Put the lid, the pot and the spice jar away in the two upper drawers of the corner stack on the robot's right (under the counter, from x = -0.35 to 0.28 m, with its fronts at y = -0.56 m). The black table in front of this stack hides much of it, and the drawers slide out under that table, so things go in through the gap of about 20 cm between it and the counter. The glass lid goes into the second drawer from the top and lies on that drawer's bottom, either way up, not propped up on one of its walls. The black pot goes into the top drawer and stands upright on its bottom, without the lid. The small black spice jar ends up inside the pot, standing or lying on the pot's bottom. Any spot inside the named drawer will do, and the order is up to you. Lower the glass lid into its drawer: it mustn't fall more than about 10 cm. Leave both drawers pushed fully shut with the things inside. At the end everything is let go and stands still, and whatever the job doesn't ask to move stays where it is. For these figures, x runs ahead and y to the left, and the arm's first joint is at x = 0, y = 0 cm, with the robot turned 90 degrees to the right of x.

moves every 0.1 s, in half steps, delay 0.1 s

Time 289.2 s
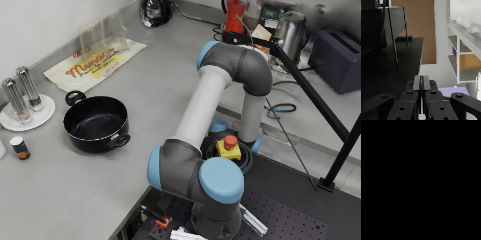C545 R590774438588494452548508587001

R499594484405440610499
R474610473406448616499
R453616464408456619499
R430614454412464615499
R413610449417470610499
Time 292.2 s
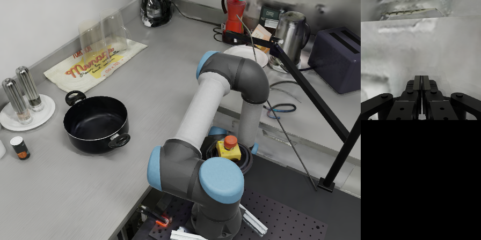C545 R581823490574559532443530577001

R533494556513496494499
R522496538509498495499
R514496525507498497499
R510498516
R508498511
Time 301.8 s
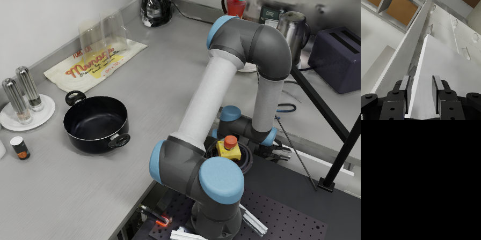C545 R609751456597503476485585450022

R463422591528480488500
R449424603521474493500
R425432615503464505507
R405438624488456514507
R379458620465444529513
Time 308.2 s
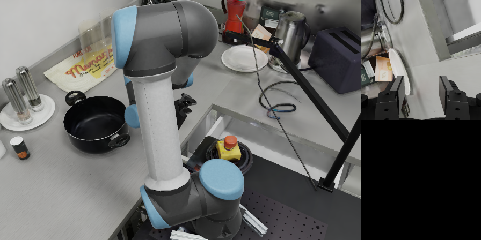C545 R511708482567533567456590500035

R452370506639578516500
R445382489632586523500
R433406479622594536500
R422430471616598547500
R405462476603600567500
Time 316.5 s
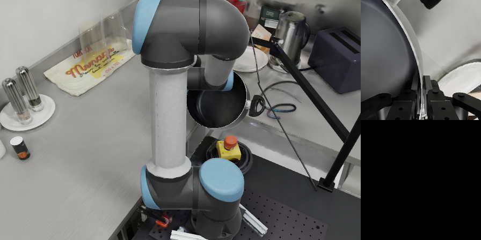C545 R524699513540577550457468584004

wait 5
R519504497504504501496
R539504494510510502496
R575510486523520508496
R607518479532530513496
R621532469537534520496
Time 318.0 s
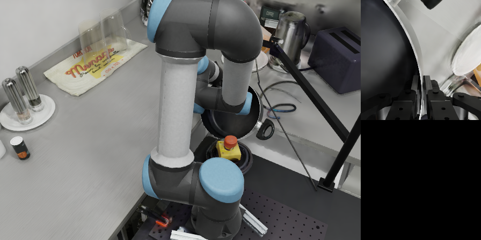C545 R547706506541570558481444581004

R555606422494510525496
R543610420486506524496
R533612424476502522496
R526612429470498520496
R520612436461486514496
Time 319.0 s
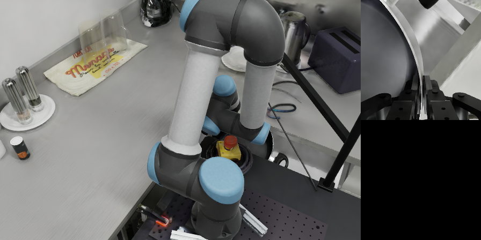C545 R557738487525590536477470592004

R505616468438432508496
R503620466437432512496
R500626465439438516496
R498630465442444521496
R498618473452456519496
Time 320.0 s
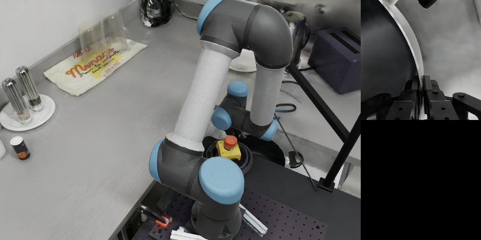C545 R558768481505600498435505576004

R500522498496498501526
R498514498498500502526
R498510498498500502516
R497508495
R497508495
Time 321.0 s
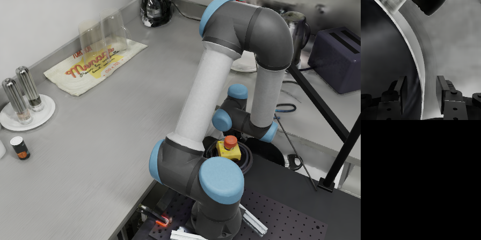C545 R558771480504600496434506575030

hold
R502478500
R502456500
R496432501500498500500
R489412502500496500500
R463392506500486500500
R440374510500478500500
R398362516500462500500
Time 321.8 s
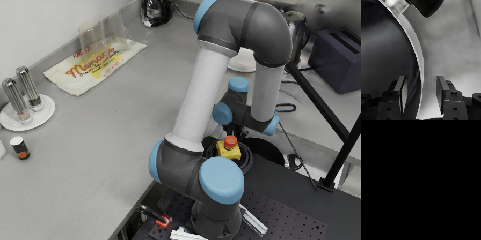C545 R556760481504600495432506573030

R365354521500450502500
R335360520500440502500
R313366518499432504500
R295382513499426506500
R284396510499422508500
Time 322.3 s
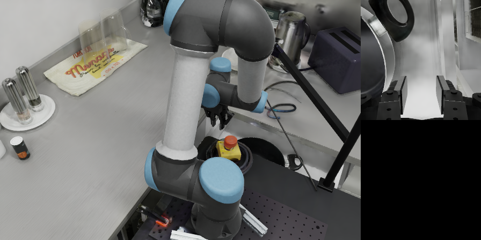C545 R533740484504600496414505551030

R275412502499420508506
R270426495498420510506
R265438486498418512510
R264446480500418512510
R261454473500418514510
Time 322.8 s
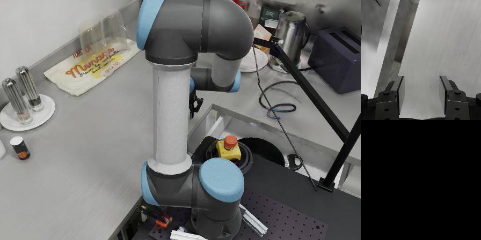C545 R499729484500600495401501512035

R262460468502420514509
R261466461501420516510
R262470455503420517510
R261476449505420517510
R262480445505422517509
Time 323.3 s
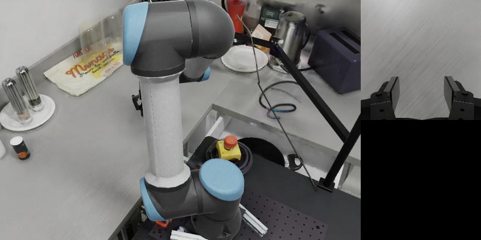C545 R464723479494600495405493471048

R263482439507422519511
R265482436509424520509
R266482432511424520510
R266480430513424520509
R267480426517426521510
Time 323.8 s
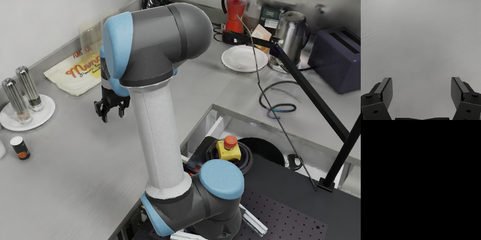C545 R429721470486599495425486436058

R267478424519426521508
R268476420521428522507
R270476416523428522506
R271474412525430522500
R271472410526430525500
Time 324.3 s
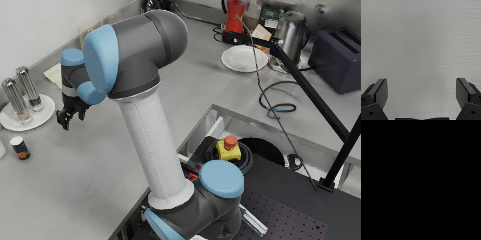C545 R394718458477597498456488411068

R285472413528436525500
R299472415529440523500
R337476429523452520500
R372480443520462515500
R415486462513476510500
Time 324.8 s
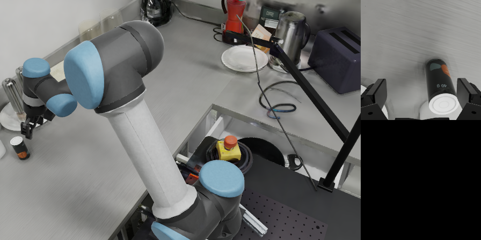C545 R365714446466594502485497401068

R449490476509486508500
R472494487505492505500
R485496493
R492498497
R494498499
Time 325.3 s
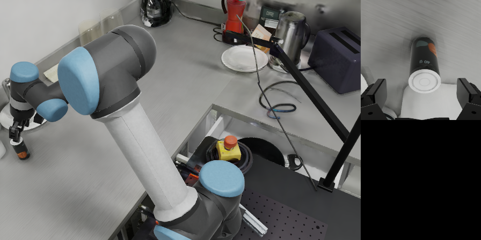C545 R359713443463593503492500400068

hold
hold
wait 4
R494520499
R486538500
R474568500
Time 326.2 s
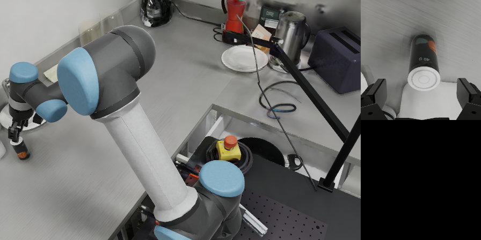C545 R358714443462593503492500400068

R461594502
R457602501
R457604501
R465588500
R471572501
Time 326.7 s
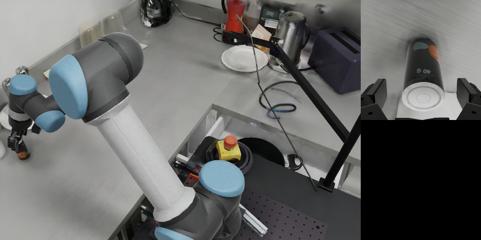C545 R352727443462593503492500400068

R482548501
R490530500
R494518501500500498460
R496510501500500498460
R498506502500500498460
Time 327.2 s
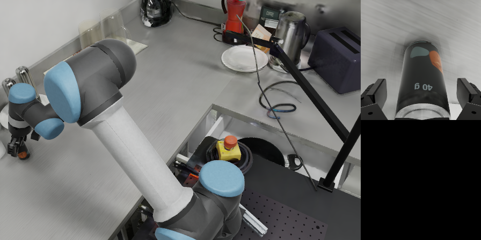C545 R350733444463593503492500400068

R500504500
R500504500500500500460
R502502500500500500460
R502504498500500500460
R502504498500500500460
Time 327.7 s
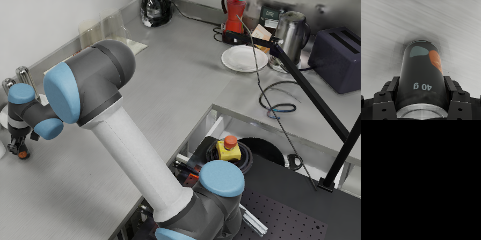C545 R350733444463593503492500400040

R502504498500500500460
hold
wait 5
R518488511498510500490
R533472524498518500490
R565444549498538500490
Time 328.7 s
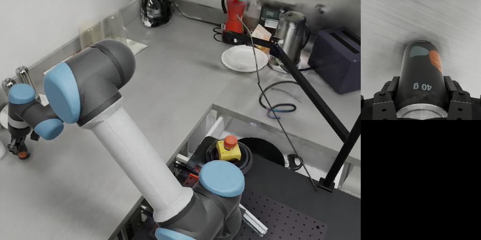C545 R350733444463593504491500400040

R590416569500554500490
R621396589500572500490
R645386603502584500490
R669394608502594500490
R685406609502600500490
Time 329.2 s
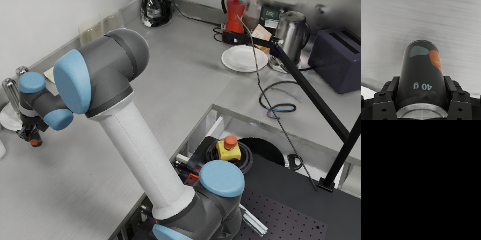C545 R367721456467593515459500409040

R700426605502604500490
R711442601500606500490
R718458594500608500490
R723470589500608500490
R726480581502608500490
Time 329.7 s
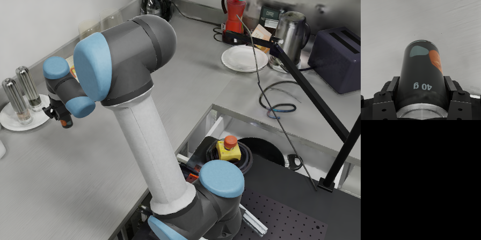C545 R397713471480594530417501444040

R729488574502608500490
R732494566502608500490
R733498560502608502490
R735502552502608502490
R738506547502608500490
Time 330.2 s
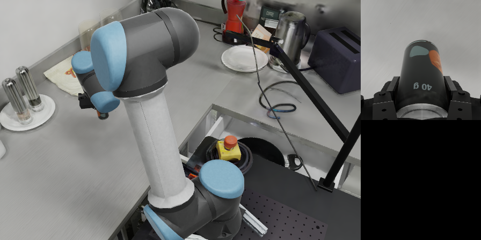C545 R431713482500593536400501496040

R739510537502606500490
R738512531502606500490
R739514523502606500490
R738516516502606498490
R740518508502606498490
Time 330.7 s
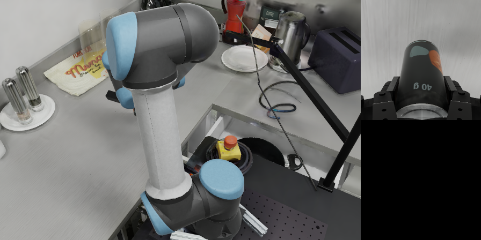C545 R467716487519593531413501550040

R739520502502608498490
R738526494504608499490
R737530486504608499490
R735538477504608499490
R732544471502608498490
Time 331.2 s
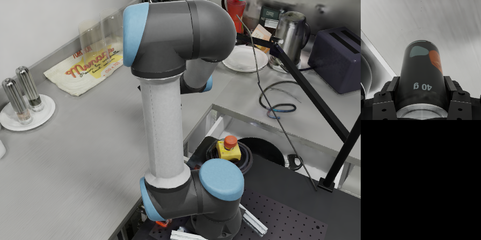C545 R503720487533593517453501588040

R725558460502610498490
R720572453500610498490
R701580447498604498490
R681586444498596498490
R644574450498578498490
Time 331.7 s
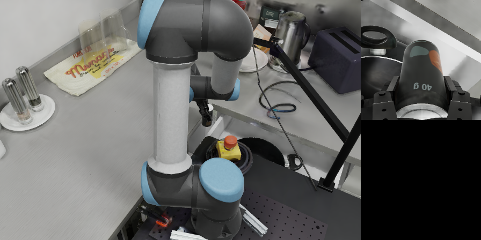C545 R535730481538592497507500600040

R610562459498562498490
R572540471500540498490
R543524483500524498490
R524512490500514500490
R513506496500506500490
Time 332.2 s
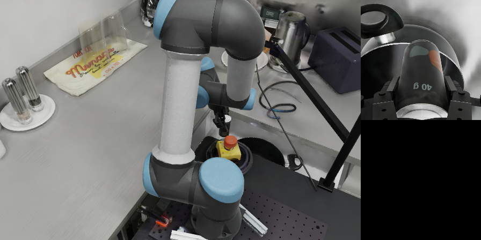C545 R548738477537592487532501595040

R507502497
hold
hold
hold
hold
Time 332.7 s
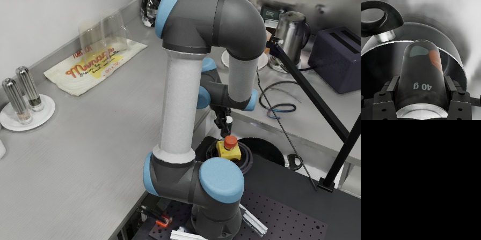C545 R549738476536592486533501594040

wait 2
R515510494500508498490
R532520489500518498490
R560546477499534496490
R584568467497548493490
R593588462497556493490
R596602461499560496490
R587622461500564498490
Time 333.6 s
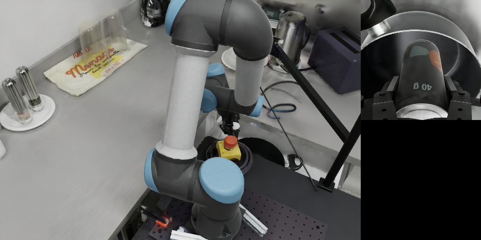C545 R559747472535591478552501585040

R579640462502568502490
R566644466504564503490
R555644470504562503490
R543626474504550503490
R532608479502542502490
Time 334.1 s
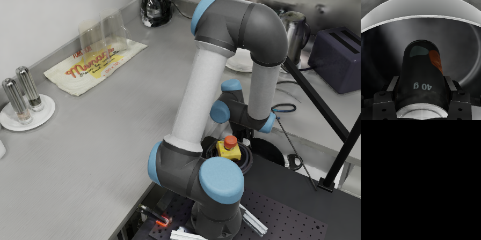C545 R570767467525592469577501564040

R523586483502532502490
R516568488500524500490
R511546494500516500520
R507532497500510500520
R504518499500506500520
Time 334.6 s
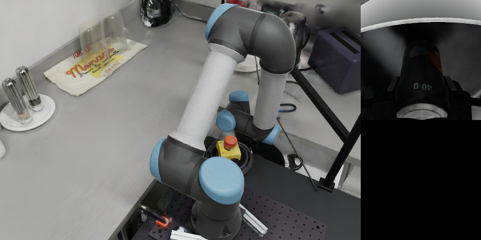C545 R573778464520592466585501552040

R504510501500504500520
R502506500500502500517
R502504500
hold
hold
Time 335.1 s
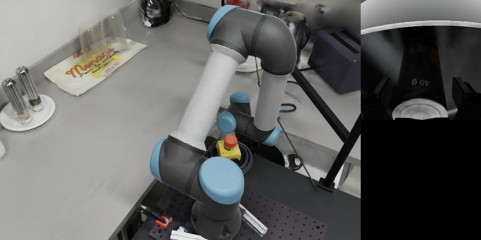C545 R573779464519592466586501551060

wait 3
R499482504495496495500
R499464508491494491500
R496440512484490483500
R493420515479488478500
R487402516472484473500
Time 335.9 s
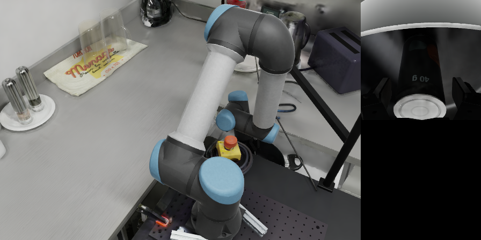C545 R573775465524589462585500553060

R481388515468482471500
R468358513452470460494
R455328513439460450494
R440304508425444437478
R428288507414430429478
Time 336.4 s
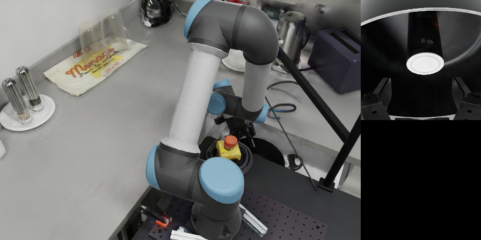C545 R568756466546571447576498564055

R422294508411416427471
R419302511410404429472
R422328522413392437473
R424352532414384444478
R424388544416376456478
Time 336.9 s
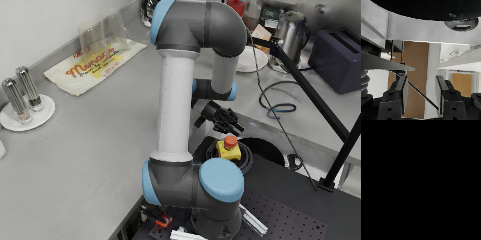C545 R557728466588522457541514590026

R421416552417372464480
R414448557415372476483
R406472558411372486485
R397500550404376495492
R390522539398382502494
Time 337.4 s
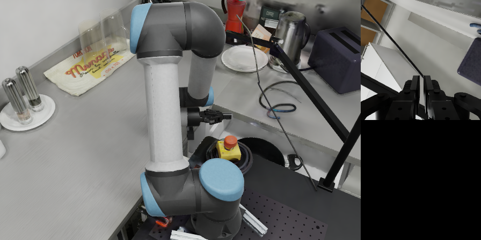C545 R546717474599500517485553584002

R383544520389390508500
R378560501382398513500
R377572472375408518500
R376578450371414524499
R377582419367424531499
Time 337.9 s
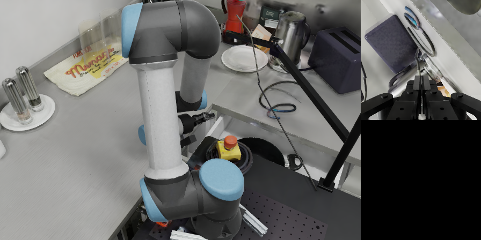C545 R529725477576530558450584522001

R379582395366432537499
R386580368364446549499
R391578349365458555499
R406574345377474559499
R417570349387488561499
